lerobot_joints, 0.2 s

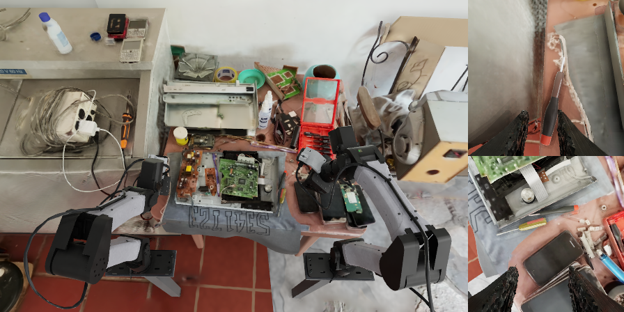R joints 10 69 56 -60 -18 -46, 231 -214 153, 22 35 -91, 85 -52 0, 49. L joints -11 69 19 0 -16 0, 284 299 42, 66 14 -74, -3 -98 -21, 30. Camera -192 24 964, 53 0 -85, 2 -100 1
{"right_j1.pos": 10.4, "right_j2.pos": 68.5, "right_j3.pos": 56.0, "right_j4.pos": -60.5, "right_j5.pos": -17.9, "right_j6.pos": -45.9, "right_grip.pos": 52, "left_j1.pos": -11.1, "left_j2.pos": 68.5, "left_j3.pos": 19.0, "left_j4.pos": -0.3, "left_j5.pos": -15.8, "left_j6.pos": 0.4, "left_grip.pos": 31}

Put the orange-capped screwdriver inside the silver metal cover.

{"right_j1.pos": 10.4, "right_j2.pos": 68.5, "right_j3.pos": 56.0, "right_j4.pos": -60.5, "right_j5.pos": -17.9, "right_j6.pos": -45.9, "right_grip.pos": 52, "left_j1.pos": -11.0, "left_j2.pos": 71.1, "left_j3.pos": 17.3, "left_j4.pos": 5.4, "left_j5.pos": -14.6, "left_j6.pos": 1.6, "left_grip.pos": 30}
